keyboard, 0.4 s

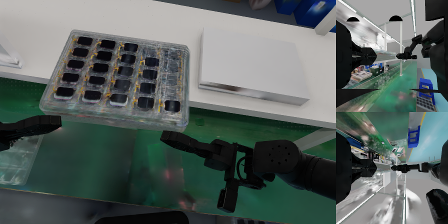R 51 486 183, -95 0 32, 0 -100 0, 0. L -239 488 213, 95 0 31, 0 100 0, 0. Camera 912, 10 88 47, 99 -11 0

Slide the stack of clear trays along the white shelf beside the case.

R> w10 e1 L> d2 w10 q1
